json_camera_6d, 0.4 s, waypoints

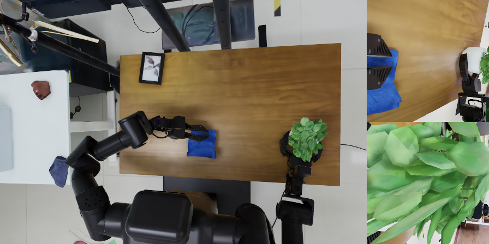R 515 39 1028, 23 -93 29, 96 18 -21, 108. L 98 56 1078, 87 16 46, -8 98 -19, 16. Camera 1126, -21 0 -98
{"right": {"position": [0.515, 0.039, 1.028], "rotation": [-0.139, -0.329, -0.934, 0.963, 0.177, -0.205], "gripper": 0.108}, "left": {"position": [0.098, 0.056, 1.078], "rotation": [0.485, -0.128, -0.865, -0.083, 0.978, -0.191], "gripper": 0.016}}

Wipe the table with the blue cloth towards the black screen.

{"right": {"position": [0.506, 0.093, 1.031], "rotation": [-0.130, -0.338, -0.932, 0.963, 0.179, -0.199], "gripper": 0.108}, "left": {"position": [0.099, 0.059, 1.089], "rotation": [0.489, -0.132, -0.862, -0.082, 0.977, -0.195], "gripper": 0.016}}
